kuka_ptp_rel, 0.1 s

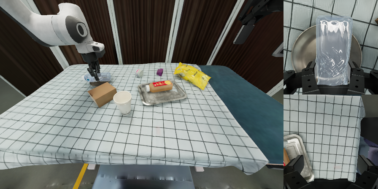R joints 0 -41 1 -154 1 112 45, 323 -243 301, -2 0 -100, -100 -1 2, 85. L joints 7 30 -2 -114 1 143 42, 606 299 54, -1 -2 -100, -99 -14 1, 44. Camera 105 -11 357, 74 4 -67, 4 -100 -2

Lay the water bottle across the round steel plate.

L: PTP_REL {A1 -0.01, A2 -0.04, A3 0.01, A4 0.05, A5 0.00, A6 -0.14, A7 -0.03}
L: GRIP(4.6)
